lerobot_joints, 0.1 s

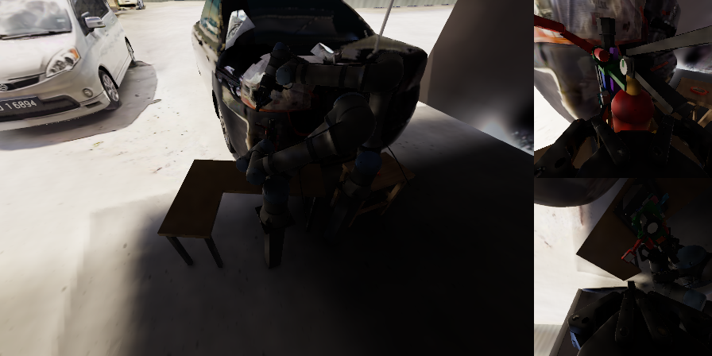R joints -46 -100 -84 -72 122 114, 439 185 960, -23 52 -82, -92 -40 0, 0. L joints -28 -54 -158 -105 29 -222, 350 132 744, 61 -72 -33, -76 -65 1, 83. Camera -509 482 1448, 66 -24 -71, -35 -94 0
{"right_j1.pos": -46.0, "right_j2.pos": -100.2, "right_j3.pos": -84.0, "right_j4.pos": -71.9, "right_j5.pos": 122.0, "right_j6.pos": 113.6, "right_grip.pos": 0, "left_j1.pos": -28.0, "left_j2.pos": -53.6, "left_j3.pos": -157.8, "left_j4.pos": -104.6, "left_j5.pos": 28.7, "left_j6.pos": -221.8, "left_grip.pos": 95}

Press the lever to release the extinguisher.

{"right_j1.pos": -46.0, "right_j2.pos": -100.2, "right_j3.pos": -84.0, "right_j4.pos": -71.9, "right_j5.pos": 122.0, "right_j6.pos": 113.6, "right_grip.pos": 0, "left_j1.pos": -28.1, "left_j2.pos": -54.7, "left_j3.pos": -156.8, "left_j4.pos": -105.6, "left_j5.pos": 29.6, "left_j6.pos": -220.5, "left_grip.pos": 95}
